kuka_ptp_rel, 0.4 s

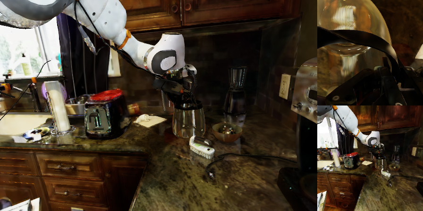R joints 10 26 5 -96 13 140 -16, 720 217 137, 24 27 -93, -37 91 17, 11. Camera 232 -404 369, 50 82 -27, 84 -54 -6

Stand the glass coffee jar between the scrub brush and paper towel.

PTP_REL {A1 -0.05, A2 0.03, A3 0.02, A4 0.02, A5 0.00, A6 -0.03, A7 0.00}
GRIP(0.1)
